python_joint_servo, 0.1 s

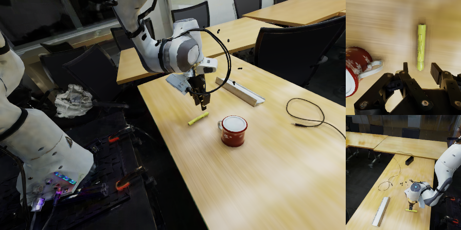R joints -10 34 15 -128 -36 160 30, 539 71 95, 6 -6 -100, -7 100 -6, 46. Camera 272 -415 558, 20 72 -67, 90 -40 -17
arm.servo_j([-0.174, 0.589, 0.255, -2.226, -0.625, 2.793, 0.524])
arm.gripper.move(0.046)

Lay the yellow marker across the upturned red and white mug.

arm.servo_j([-0.274, 0.634, 0.366, -2.175, -0.528, 2.715, 0.362])
arm.gripper.move(0.045)
